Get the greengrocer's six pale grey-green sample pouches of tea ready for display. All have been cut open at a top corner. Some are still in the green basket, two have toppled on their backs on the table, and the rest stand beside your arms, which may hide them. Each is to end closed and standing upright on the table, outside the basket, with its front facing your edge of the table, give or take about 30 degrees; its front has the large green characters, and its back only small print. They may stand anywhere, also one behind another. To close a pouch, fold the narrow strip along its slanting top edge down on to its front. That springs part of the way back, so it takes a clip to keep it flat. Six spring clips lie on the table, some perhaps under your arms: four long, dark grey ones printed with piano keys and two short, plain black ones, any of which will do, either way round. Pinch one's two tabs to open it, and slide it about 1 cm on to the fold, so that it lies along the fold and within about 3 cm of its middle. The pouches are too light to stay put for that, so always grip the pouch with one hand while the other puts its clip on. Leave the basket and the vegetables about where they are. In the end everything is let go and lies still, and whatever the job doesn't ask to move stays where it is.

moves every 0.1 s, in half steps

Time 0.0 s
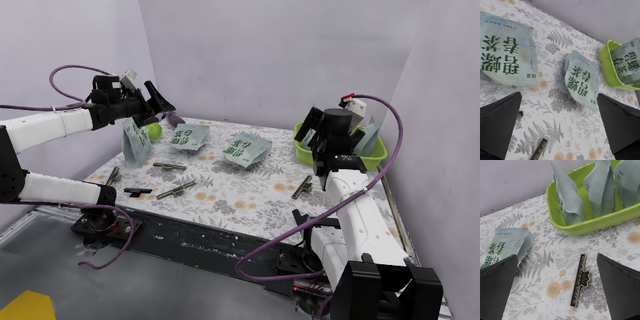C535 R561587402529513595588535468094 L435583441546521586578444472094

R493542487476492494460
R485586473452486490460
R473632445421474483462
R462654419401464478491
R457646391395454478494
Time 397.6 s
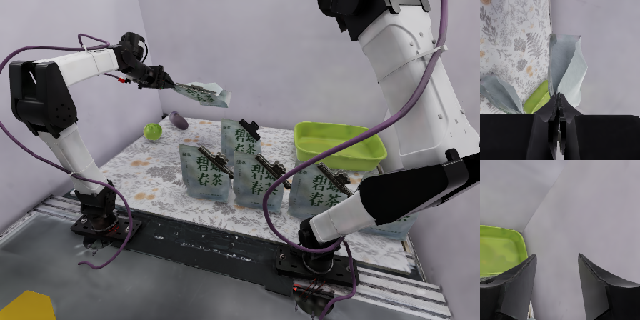C535 R569505392557493582565443450048 L439571470528558577518418555000

R510494499505496497500 L389564432450496515500
R502500508501496496500 L398568417445500512500
R494504516497492495500 L409570398440502507500
R489508521494492493500 L418568385435504505500
R489508521494492493500 L429564370432506501500
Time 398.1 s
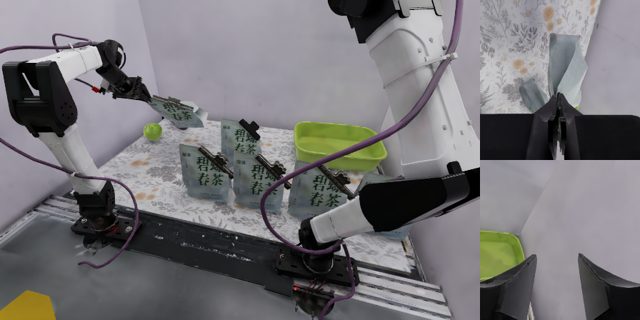C535 R573503388559489580565447445048 L414583460515580558516440578000

R489508521494492493500 L438560359429508498500
R489508521494492493500 L445556347429512496500
R489508521494492493500 L449552338426514495500
R489508520494492493500 L454540334426518495500
R491506515497494495500 L456532334426518495500
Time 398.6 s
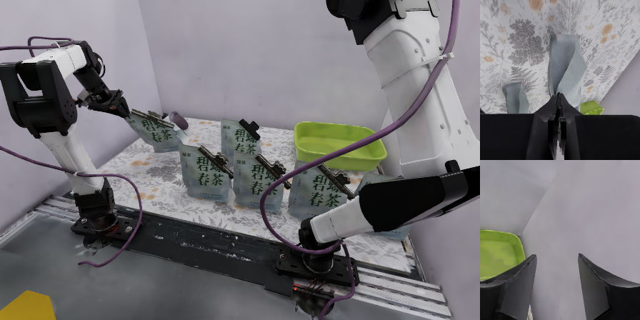C535 R572504390557490581565445448048 L401591443512594533516465592000

R496502507 L465522350434516493500
L467520366438512493500
R501496498 L490528399445510496500
R503496495 L513536424451510496500
R503498495 L531536438457512495500
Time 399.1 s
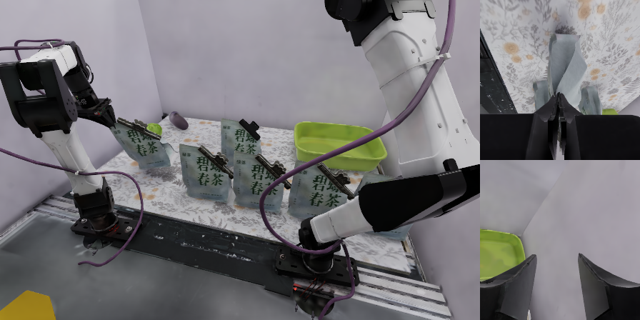C535 R571504391555490583565444450048 L393595429509599513518485597001

R503498495 L538538440459512492500
L534530441461510492500
L527524445464506491500
L522518449466504490500
L520516449468502490500
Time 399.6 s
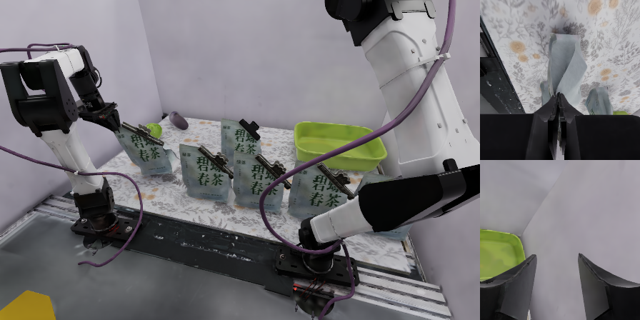C535 R571504391555490583565444449048 L396598428508599507523491597001

L518514450468502490500
L518514450468502490500
L518512450468502490500
L516512450468502490500
L516510452471502491500
L515504455475502492500
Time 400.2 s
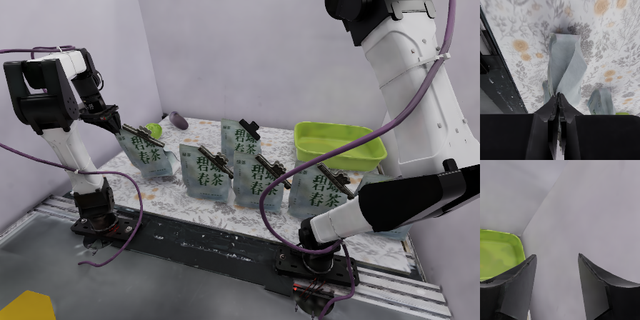C535 R571504391555490583565444449048 L396600427510600502523496597001

L514498457481502492500
L511494464486502493500
L509496473488502495500
L508494481493502496500
L505496488
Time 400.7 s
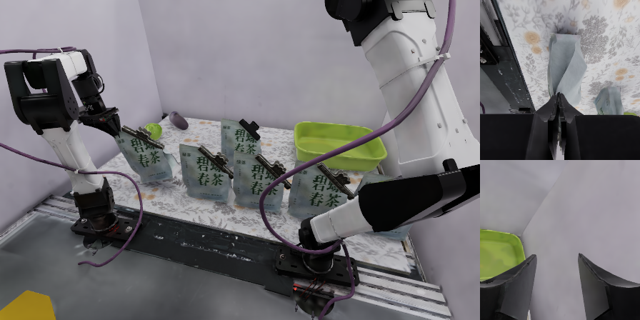C535 R571504391555490583565444449048 L398600422512599495523503597001

L503496497
hold
hold
hold
hold
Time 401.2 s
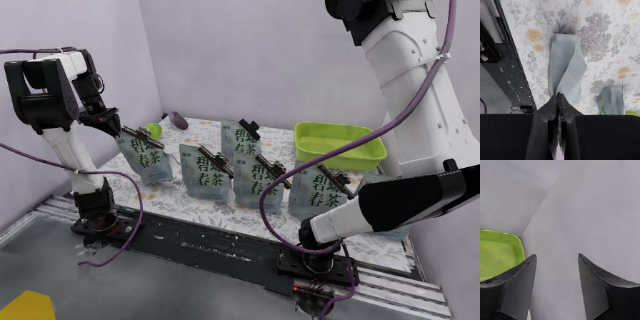C535 R571504391555490583565444449048 L398600422513599493524503597001

hold
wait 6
L501496498506494507500
L502492493509488510500
L510492489509486518500
L515496486509486527500
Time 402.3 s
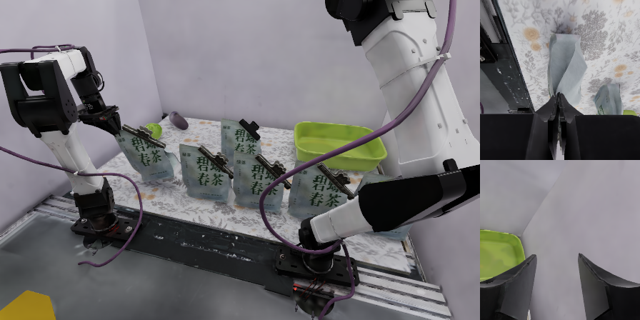C535 R571504391555490583565444449048 L400598421510599498523499597001

L521504486504486532500
L522510488503486536500
L520514491505486536500
L517516493508486537500
L514516496509486533500
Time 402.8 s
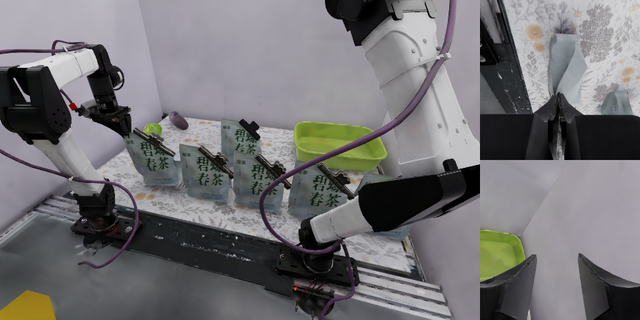C535 R571504391555490583565444449048 L409597417495600501524501597001

L510516499510488530500
L506516500507490525500
L502518501506492521500
L499514504505492517500
L495514505504494514500
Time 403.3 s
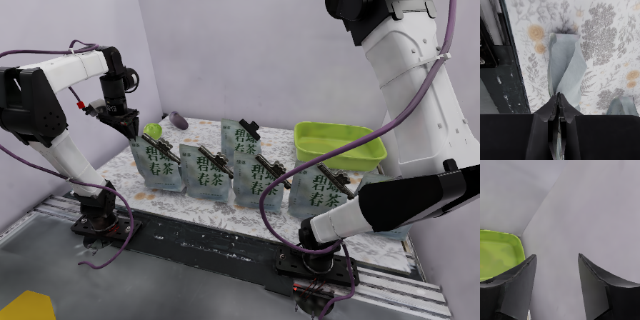C535 R571504391555490583565444449048 L413599415486599502525501597001

L489512507505494511500
L487510507505494511500
L486510508505494511500
L486510510505494511500
L486508510504494509500
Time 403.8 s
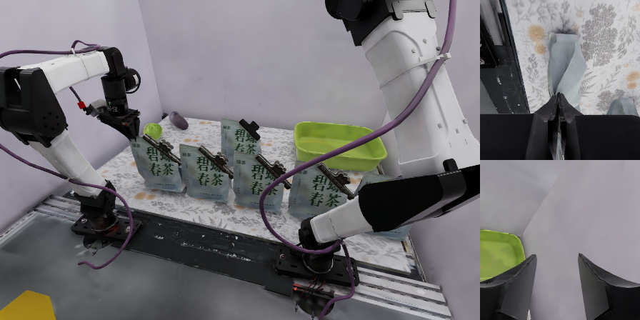C535 R571504391555490583565444449048 L413599415485599502524502597001

L488508509504494509500
L488508509504496507500
L492506508503496505500
L496502507
L499500504
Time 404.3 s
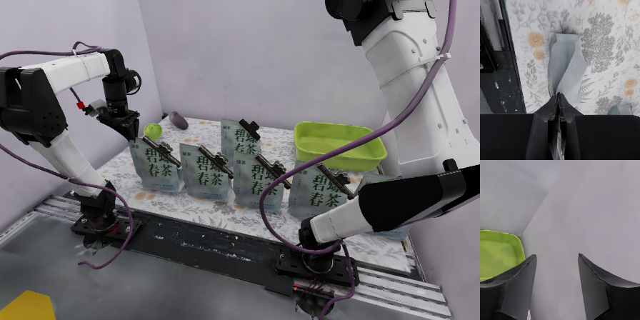C535 R571504391555490583565444449048 L412600416482598503522501598001

hold
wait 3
L502502499
L501504502
L501508502
L501512502
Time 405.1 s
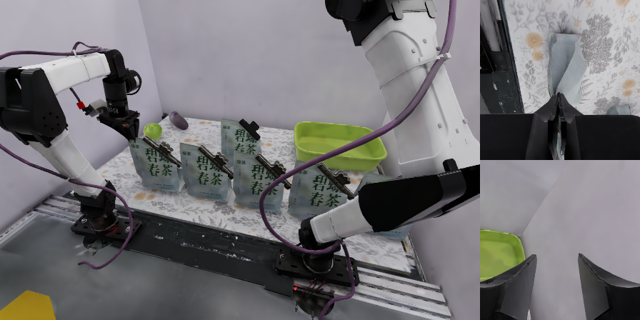C535 R571504391555490583565444449048 L412601416481598503522501598001

L502514501
L502512501
L502510501
L502508499500502500500
L502506499
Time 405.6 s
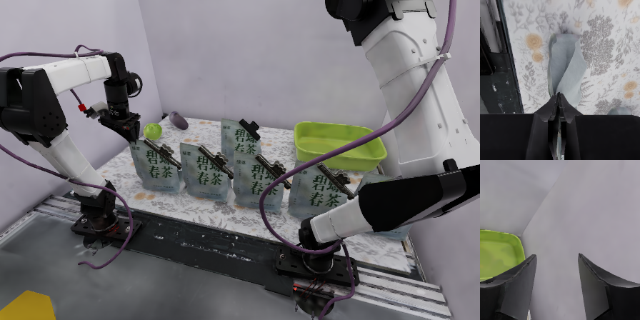C535 R571504391555490583565444449048 L412602416481598503522501598000

L502506499
L500506500
L500506500
L500506500
L500506500
L501506502
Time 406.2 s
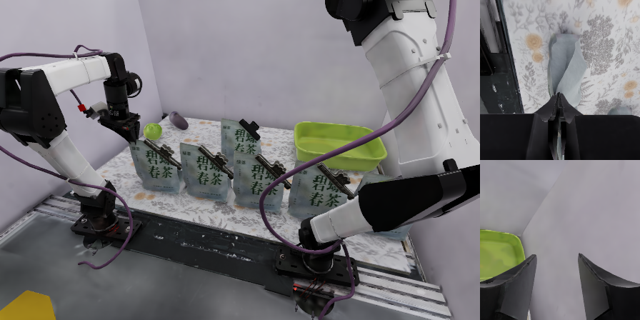C535 R571504391555490583565444449048 L412602416481598504522500598000

L501506502
L501506502
L501506502
L500504500498500501514
L500504500498500501508
L500502500496500501519
L499498498496500501510
L499494496496500501532
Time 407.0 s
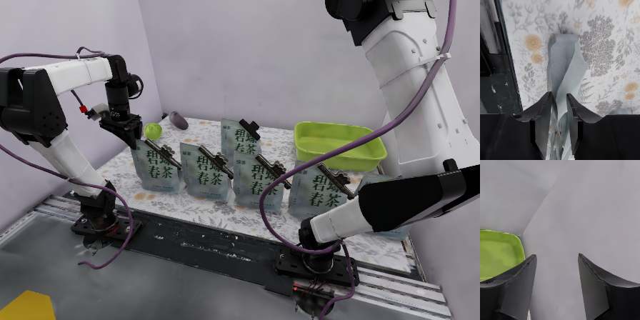C535 R571504391555490583565444449048 L412604417481598503522501598022

L498490494498500501523
L498480492500500500516
L498472494
L498458492504500499500
L498444492506500498500
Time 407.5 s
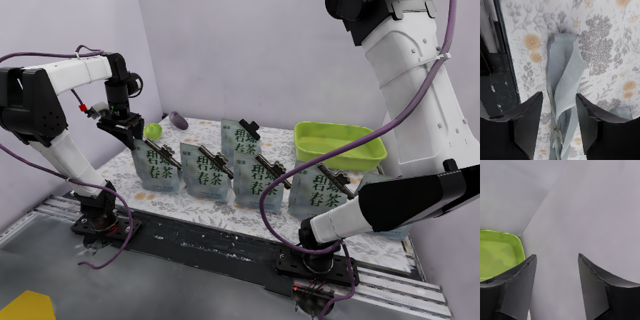C535 R571504391555490583565444449048 L412602417481598504522500598042

L502432501514500496500
L504424509519502495500
L512400546550504485518
L518378578575504478518
L517356582591506476514
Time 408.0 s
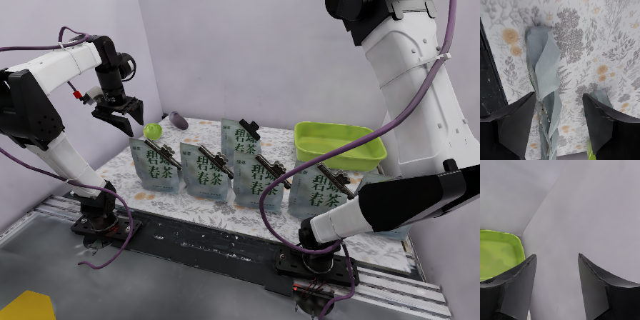C535 R571504391555490583565444449048 L414588423487596526522477595059

L516340583597506475500
L508334570594506479500
L503330559588506481500
L501344543577506486500
L497356530567504489500
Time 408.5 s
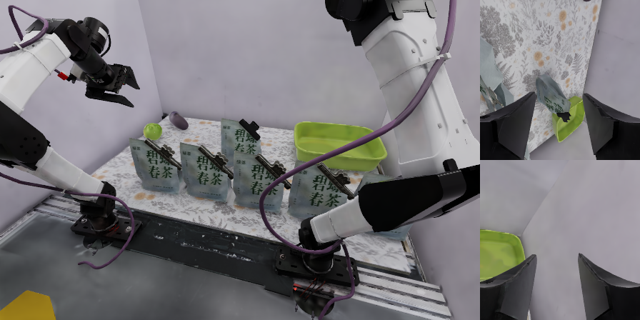C535 R571504391555490583565444449048 L415566431498576565518436575059

L496384518552504493500
L497404511542502495500
L496426509531502498500
L498440507524502498500
L497450505520502499500
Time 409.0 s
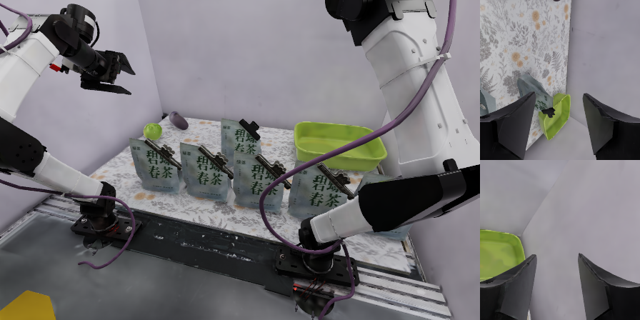C535 R571504391555490583565444449048 L415556432500563578516423562059

L497454505518502499500
L497456505518502499500
L497458505516502500500
L498458507516502500500
L496458507516502500500
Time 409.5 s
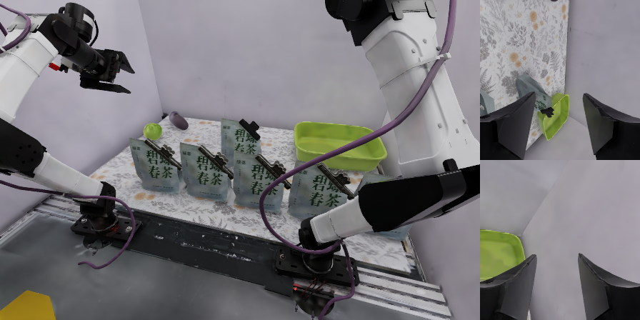C535 R571504391555490583565444449048 L414555432500562578516423561059

L498462507515500500500
L499474504511500501500
L501488502
hold
hold
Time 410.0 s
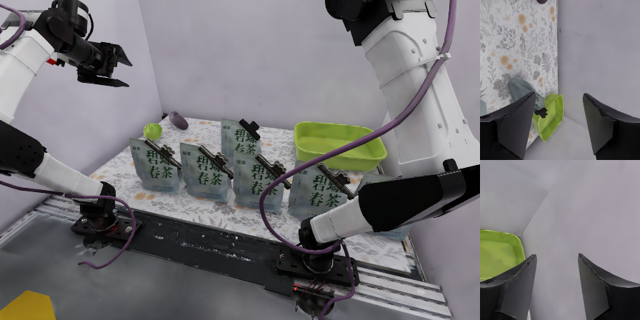C535 R571504391555490583565444449048 L414550433500556583517418555059

hold
hold
hold
hold
hold
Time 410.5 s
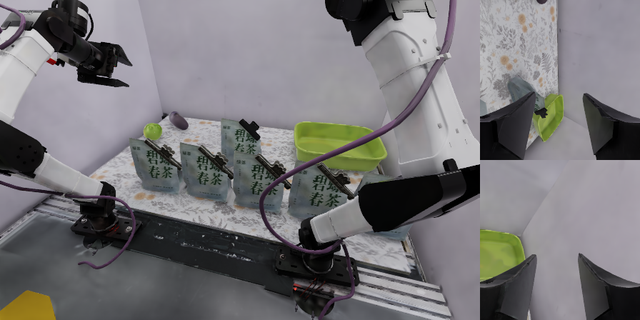C535 R571504391555490583565444449048 L414550433500556583517418555059

hold
hold
hold
hold
hold
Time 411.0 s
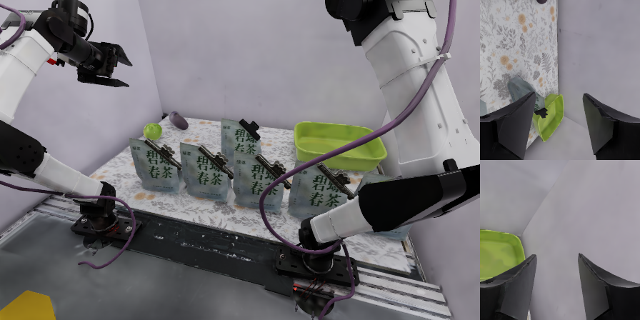C535 R571504391555490583565444449048 L414550433501556583517418555059

hold
hold
